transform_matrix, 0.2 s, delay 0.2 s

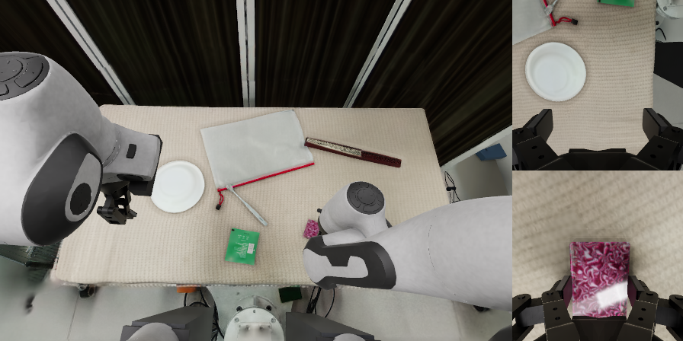R 330 -183 22, -1 0 -100, -95 32 1, 54. L 328 253 312, 1 2 -100, -100 1 -1, 85. Camera 164 26 835, 39 -1 -92, 5 -100 3
right matrix: -0.319 -0.948 -0.008 0.330 -0.948 0.319 0.004 -0.183 -0.001 0.009 -1.000 0.022; gripper: 0.054
left matrix: -0.006 -1.000 0.009 0.328 -1.000 0.007 0.019 0.253 -0.019 -0.008 -1.000 0.312; gripper: 0.085

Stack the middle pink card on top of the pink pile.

right matrix: -0.319 -0.948 -0.001 0.331 -0.948 0.319 0.001 -0.182 -0.001 0.001 -1.000 0.021; gripper: 0.070
